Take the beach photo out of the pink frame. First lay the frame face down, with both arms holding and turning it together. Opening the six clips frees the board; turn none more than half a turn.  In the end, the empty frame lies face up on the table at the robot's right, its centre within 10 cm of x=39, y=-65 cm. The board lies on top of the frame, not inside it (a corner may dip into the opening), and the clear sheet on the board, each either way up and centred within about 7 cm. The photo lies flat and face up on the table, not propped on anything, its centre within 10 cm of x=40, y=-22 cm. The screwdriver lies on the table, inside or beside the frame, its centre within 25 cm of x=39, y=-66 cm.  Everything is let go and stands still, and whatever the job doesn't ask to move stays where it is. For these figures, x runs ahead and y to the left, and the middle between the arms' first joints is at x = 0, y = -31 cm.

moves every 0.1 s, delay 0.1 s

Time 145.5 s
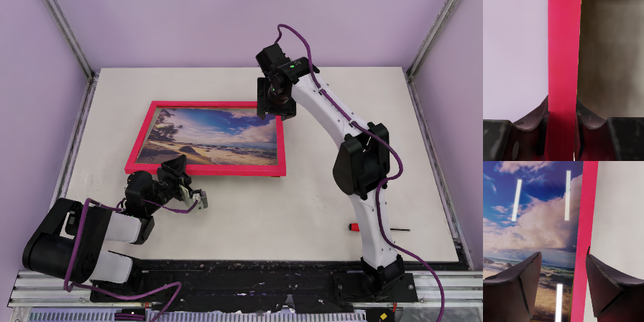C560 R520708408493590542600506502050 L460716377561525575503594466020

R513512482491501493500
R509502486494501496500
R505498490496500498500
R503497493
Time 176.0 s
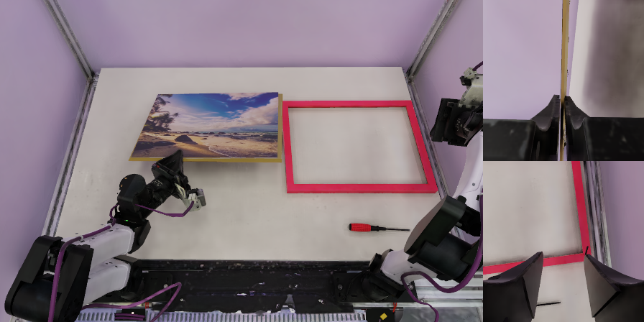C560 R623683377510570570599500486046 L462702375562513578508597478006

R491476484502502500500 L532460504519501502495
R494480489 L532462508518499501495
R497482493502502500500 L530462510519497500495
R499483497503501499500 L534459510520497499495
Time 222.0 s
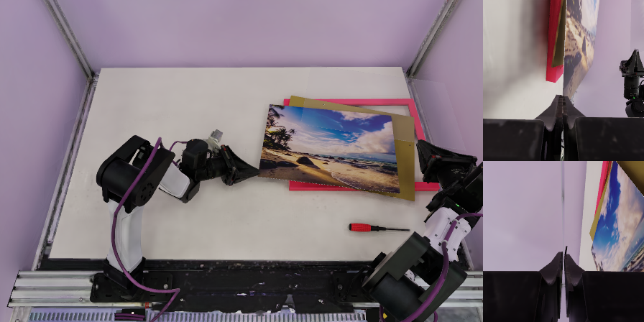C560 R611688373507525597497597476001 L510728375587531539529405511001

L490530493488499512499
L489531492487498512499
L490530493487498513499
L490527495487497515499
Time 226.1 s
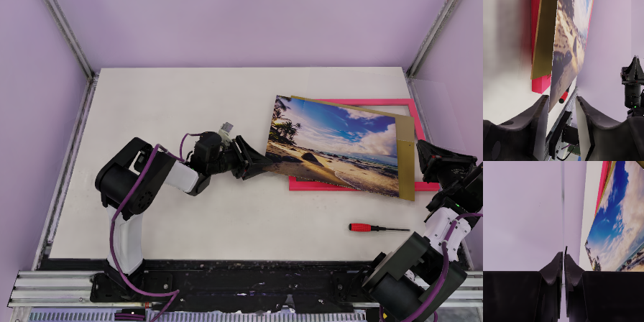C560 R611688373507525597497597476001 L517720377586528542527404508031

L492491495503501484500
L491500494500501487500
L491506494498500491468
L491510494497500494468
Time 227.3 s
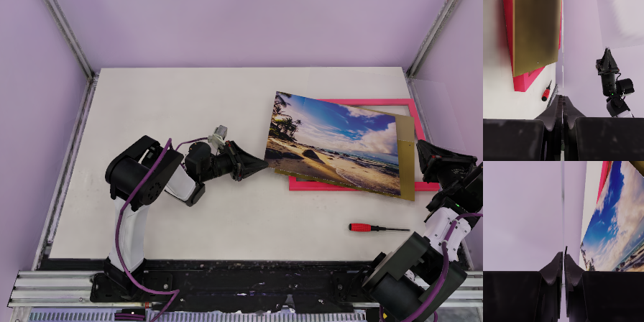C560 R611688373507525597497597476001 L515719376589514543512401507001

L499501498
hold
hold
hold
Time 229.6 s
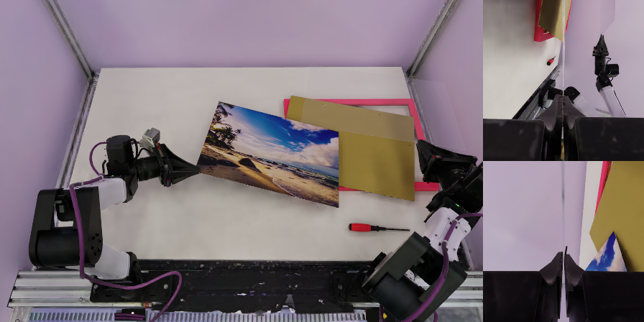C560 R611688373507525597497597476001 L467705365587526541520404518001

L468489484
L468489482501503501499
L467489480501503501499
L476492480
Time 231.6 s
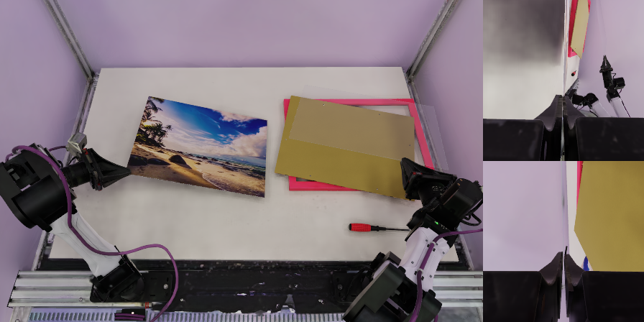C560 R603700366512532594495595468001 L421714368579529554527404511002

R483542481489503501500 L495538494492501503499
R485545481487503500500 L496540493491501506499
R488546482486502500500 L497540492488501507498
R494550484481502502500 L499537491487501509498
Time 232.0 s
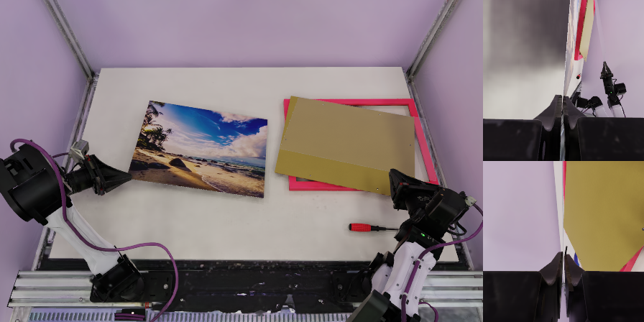C560 R597705362514535593497594465001 L420722369578529555527405512003

R497557483477502503500 L500534491485501510498
R498562483475502504500 L501531490484501511519
R498563482474502503499 L502528490482501512519
R499560483475502502499 L503522491482501513516
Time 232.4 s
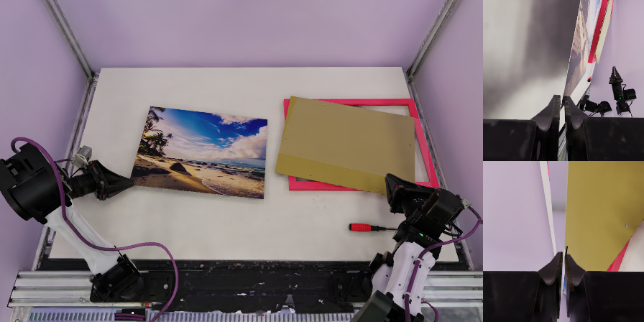C560 R597713361513545588494589456003 L418733368573543553537410522020

R499557483476501501498 L506512493483500512500
R498554483477501500498 L506506493484500513500
R498549484479500499498 L504502494485499515500
R498544485481500499497 L502500493485499516500
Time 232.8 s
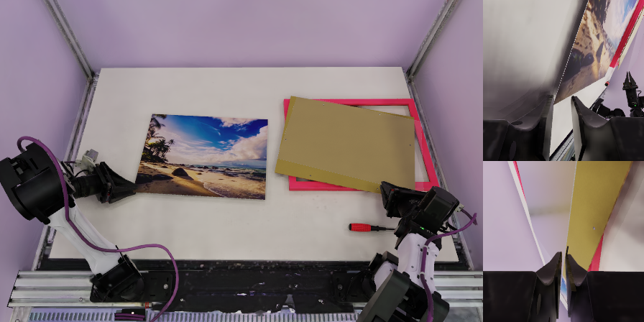C560 R596722360511558581490582443004 L419738367567559546548419533021

R498541484483500500497 L503501492484499516500
R497537484484500500497 L504500490485501515500
R496532484486500500497 L506500489486502514500
R496527484487500499533 L505498486488503512500
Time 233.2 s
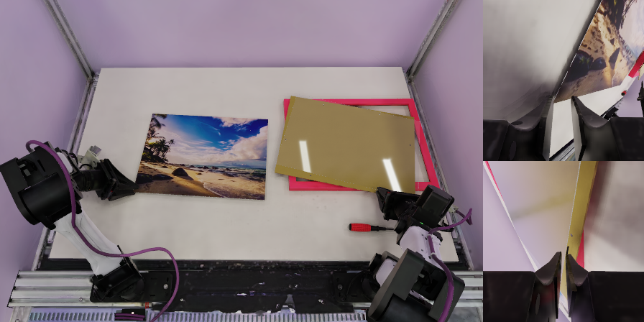C560 R596729359509565575489576436004 L419739367556572540560431540021

R497524485489500499533 L503498484489504511500
R497522485490500499527 L499497479488503508500
R496520485491500501500 L496497475488502506500
R493521482489499502500 L495492470486501504500
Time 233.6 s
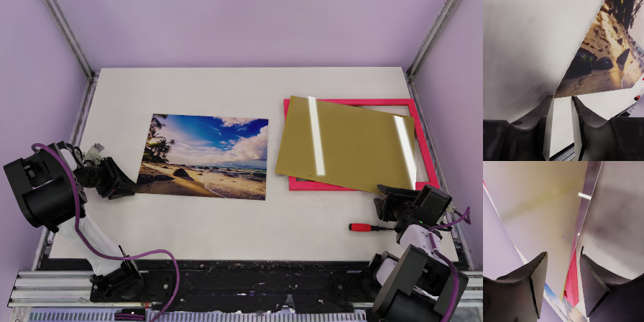C560 R596731359510567573490574434036 L418739366551578536566438541021

R490523478488499504500 L495488468485502502500
R487522473486499505500 L495477468485501502500
R485518469486498506500 L496465471486501501500
R486511467487499505500 L497452480491502503500
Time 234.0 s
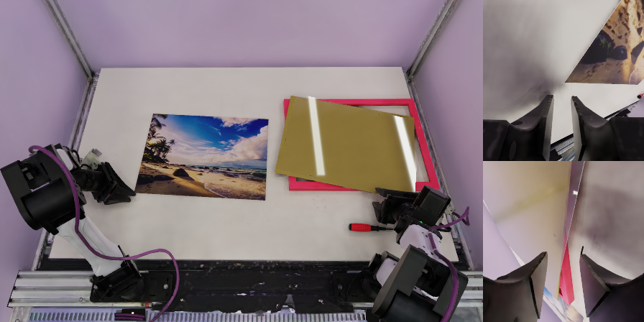C560 R594733356508571570490570430036 L416737360548583527567445549021

R488506466488500505500 L497444486494503504500
R490507471489501505500 L500456488495503502500
R492500474489501505500 L500460490496502502500
R493494477488501505500 L501464490497502502500
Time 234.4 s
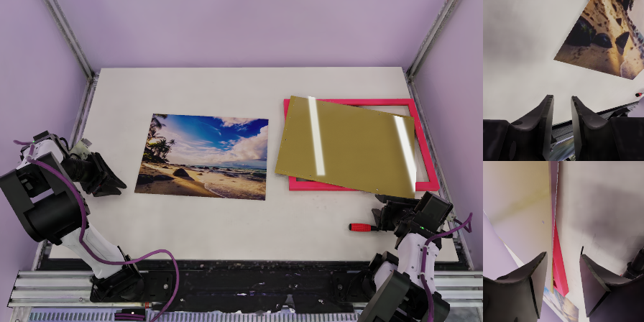C560 R593731351508573568489568428036 L413726361544585528570448548021

R497481482489501503500 L500466493498502502500
R498476486489501502500 L499468495500502503500
R497482486489501502500 L501475494499502502500
R497490487489501502500 L504483490497502501500
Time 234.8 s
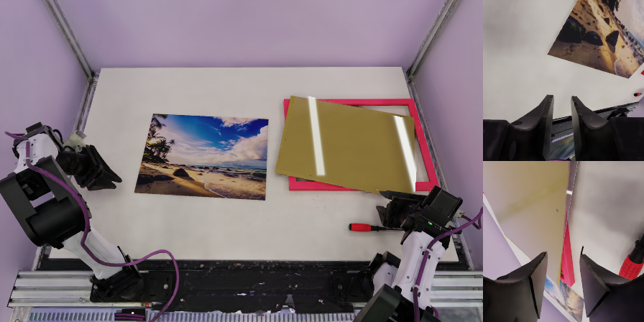C560 R594720350509574566489567427036 L411719363541586530572449547021

R496496487489500502500 L505487489496502500500
R497497488490500502500 L505488489497502500500
R498496491492500501500 L505488490497502500500
R498498491492500501500 L504488490497502500500
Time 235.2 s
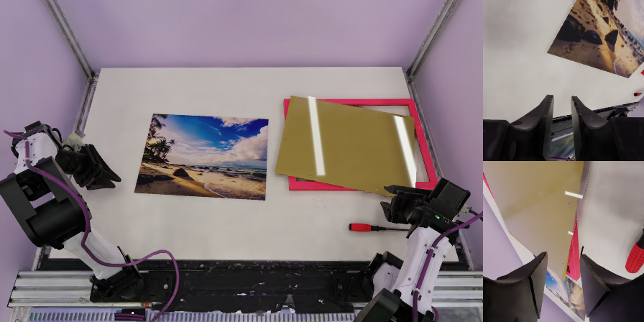C560 R594715350509575565489566426036 L411719362541586530572449548021

R498503490492500501500 L504488490497502500500
R498504491492500501500 L504489491498502500500
R499503492493500500500 L504492492
R499501493493500500500 L504496494
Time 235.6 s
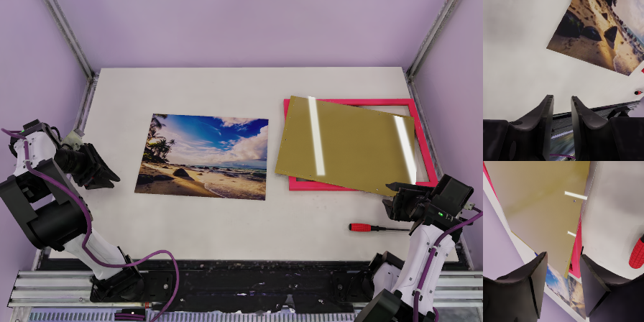C560 R594713350509576565489565425036 L411717361541587529573450547021

R500500494494500500500 L503499496
R499503493494500500500 L502501499
R499506492493500501500
R498508491493500501500
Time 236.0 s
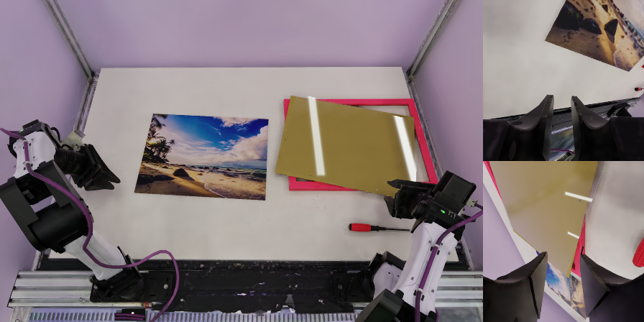C560 R595711351509575565490566425036 L412716360542587527573450548021

R498508491493500501500 L499501501
R498508491494500501500 L499501501
R498508491494500500500 L499501501
R499507493494500500500
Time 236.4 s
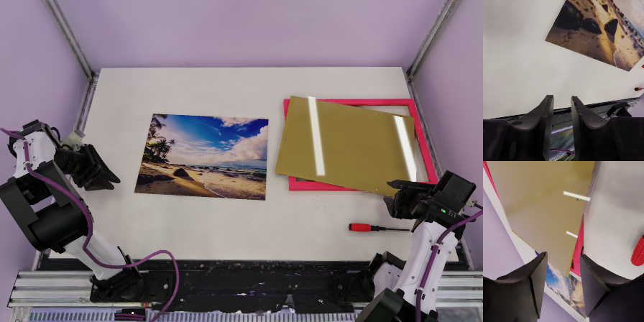C560 R594712350509577563490564424036 L412716360542587527573450548021

R499505495496501500500
R500503497
hold
hold
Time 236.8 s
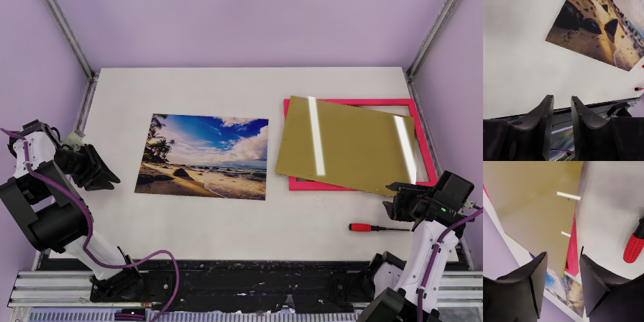C560 R594713349509580560489561421036 L412716360542587527573450548021

hold
hold
hold
hold
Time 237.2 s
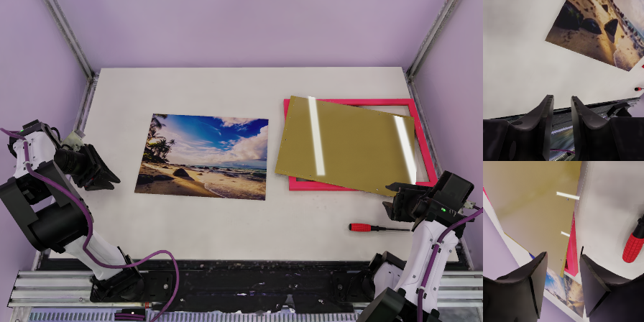C560 R594713349509580560489561421036 L412716360542587527573450547021

hold
hold
hold
hold
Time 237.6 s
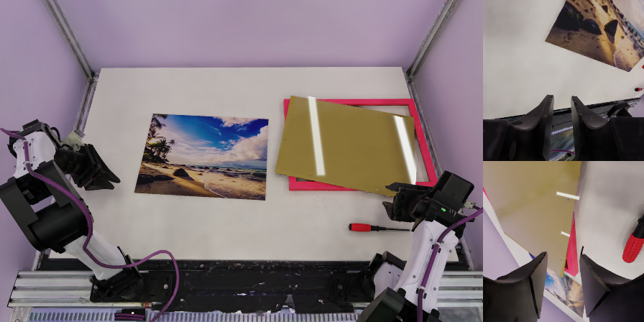C560 R594713349509580560489561421036 L412716360542587527573450547021

hold
hold
hold
hold
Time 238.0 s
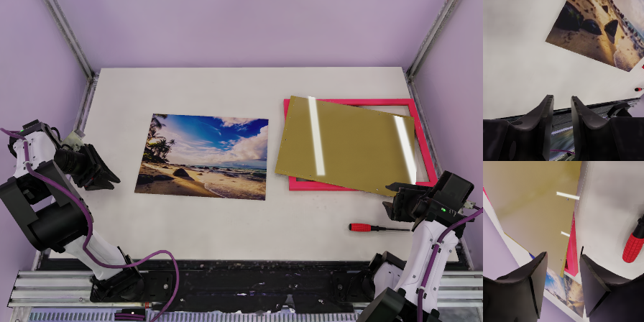C560 R594713349509580560489561421036 L412716360542587527573450547021

done
